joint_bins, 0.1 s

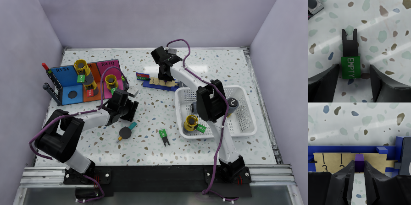R joints 31 137 120 -45 24 37, 490 -53 61, 56 -11 -82, -20 -98 0, 14. L joints -28 90 38 2 -3 -3, 308 144 19, 58 -27 -77, -42 -91 0, 55. Camera -165 19 967, 49 -1 -87, -1 -100 0

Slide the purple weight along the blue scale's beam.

128 128 128 128 128 128 22 128 126 129 125 128 128 168
